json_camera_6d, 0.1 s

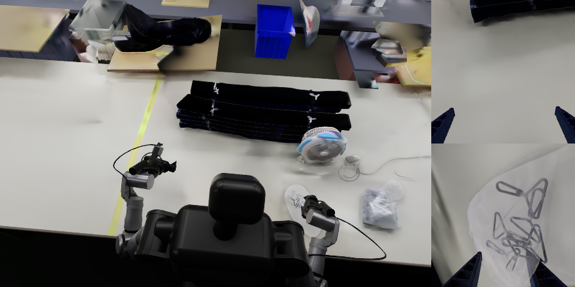R 476 318 1332, 14 -4 99, -26 96 8, 46. L -260 81 1305, 27 -30 91, 94 30 -17, 103. Camera 1343, 1 -55 -84
{"right": {"position": [0.476, 0.318, 1.332], "rotation": [0.956, 0.266, -0.120, -0.258, 0.963, 0.078], "gripper": 0.046}, "left": {"position": [-0.260, 0.081, 1.305], "rotation": [0.223, -0.903, -0.366, 0.937, 0.302, -0.175], "gripper": 0.103}}

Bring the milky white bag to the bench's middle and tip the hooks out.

{"right": {"position": [0.492, 0.284, 1.320], "rotation": [0.955, 0.280, -0.102, -0.281, 0.960, 0.002], "gripper": 0.032}, "left": {"position": [-0.260, 0.081, 1.305], "rotation": [0.223, -0.903, -0.366, 0.937, 0.302, -0.175], "gripper": 0.103}}
